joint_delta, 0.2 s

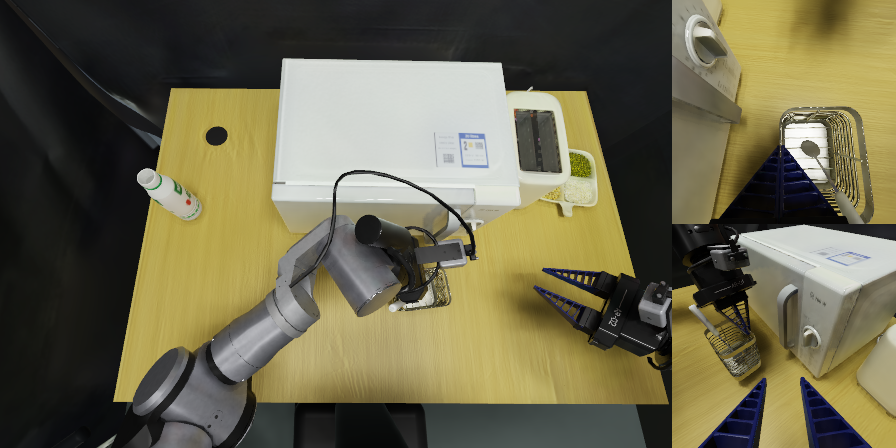R joints -20 -100 59 -101 159 42 131, 354 -290 213, 53 76 -38, 82 -57 1, 35. L joints -50 17 -37 -87 54 74 120, 384 -106 125, 8 -59 -80, -99 -13 0, 2. Camera 296 70 750, 28 0 -96, 0 -100 0

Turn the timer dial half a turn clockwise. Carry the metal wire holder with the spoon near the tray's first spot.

R500500500500500500500501 L425426486663536474599498
